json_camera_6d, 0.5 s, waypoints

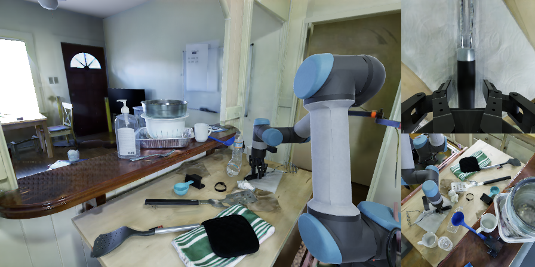R 301 219 1046, -1 96 27, 33 26 -91, 46. Camera 525, 2 -96 -28
{"arm": {"position": [0.301, 0.219, 1.046], "rotation": [0.944, -0.078, 0.321, 0.330, 0.260, -0.907], "gripper": 0.046}}

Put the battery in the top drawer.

{"arm": {"position": [0.296, 0.172, 1.024], "rotation": [0.942, -0.079, 0.325, 0.334, 0.260, -0.906], "gripper": 0.046}}
